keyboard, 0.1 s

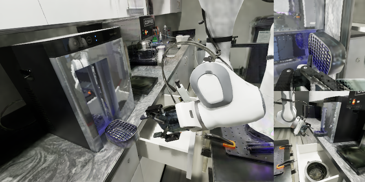R -12 367 392, -79 47 40, 43 88 -18, 88. Camera 626, -7 46 88, 99 14 0

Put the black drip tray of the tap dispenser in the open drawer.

-
